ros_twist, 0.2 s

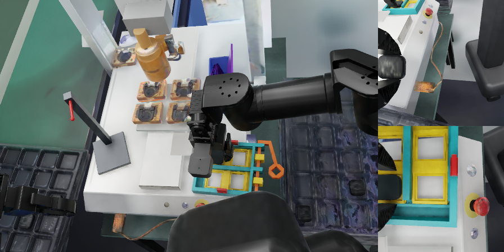R 426 -29 32, -3 -3 -100, 41 91 -4, 48. L 378 368 106, -8 -56 -82, 26 78 -56, 37. Camera -1 -9 967, 50 3 -86, -25 -95 -18

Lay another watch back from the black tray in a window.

right_twist: {linear: {x: -0.003, y: -0.003, z: 0.080}, angular: {x: 0.03, y: 0.00, z: 0.00}}
right_gripper: {position: 0.049}
left_twist: {linear: {x: -0.011, y: -0.271, z: 0.047}, angular: {x: -0.62, y: 0.13, z: 0.15}}
left_gripper: {position: 0.000}
